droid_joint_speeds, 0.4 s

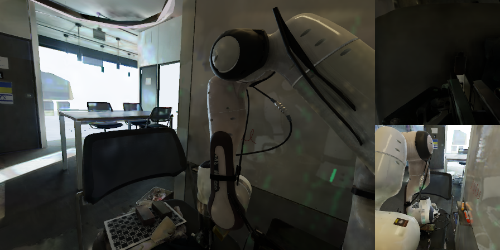R joints 4 42 -11 -147 -18 189 15, 374 -45 -14, -2 -6 -100, 4 100 -6, 14. Camera 105 390 535, 68 -72 -16, -72 -69 6

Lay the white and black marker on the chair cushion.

[-0.04, -0.01, 0.02, 0.00, -0.04, 0.00, 0.00, 1.00]
